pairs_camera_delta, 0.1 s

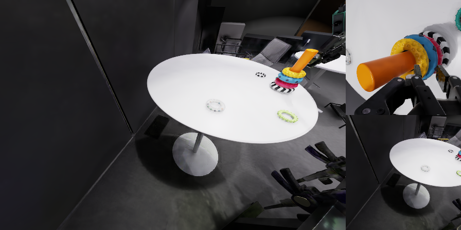R 662 -249 514, -62 58 54, 78 34 53, 28. Camera 328, 1 -69 -73

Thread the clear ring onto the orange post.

position x=+20 y=-29 z=-36 rotation rx=+1.5 ry=-3.0 rz=-1.1 grip=-1
